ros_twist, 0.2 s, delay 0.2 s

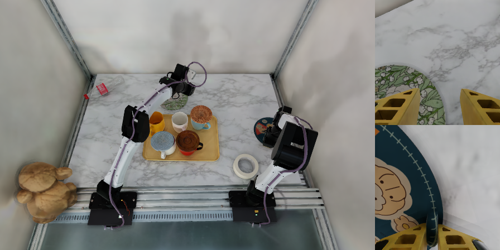R 269 -425 14, 7 -2 -100, -92 39 -8, 8. L 572 -29 94, 59 -34 -73, -50 -86 -1, 35. Camera -189 -13 951, 52 -1 -85, -1 -100 0

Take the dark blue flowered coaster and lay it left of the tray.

right_twist: {linear: {x: 0.051, y: -0.022, z: 0.178}, angular: {x: 0.01, y: 0.01, z: 0.00}}
right_gripper: {position: 0.000}
left_twist: {linear: {x: -0.053, y: 0.020, z: -0.056}, angular: {x: 0.08, y: 0.10, z: -0.04}}
left_gripper: {position: 0.046}
